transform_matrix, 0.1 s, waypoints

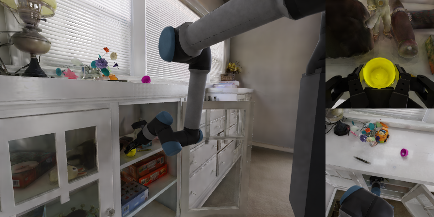R 737 -134 36, 74 0 -67, 0 -100 0, 55. Camera 188 500 352, 48 -87 -11, -87 -49 0
matrix: 0.668 -0.004 0.745 0.737 -0.001 -1.000 -0.005 -0.134 0.745 0.003 -0.668 0.036; gripper: 0.055

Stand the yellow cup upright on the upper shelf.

matrix: 0.668 -0.002 0.744 0.738 -0.001 -1.000 -0.003 -0.134 0.744 0.001 -0.668 0.037; gripper: 0.075
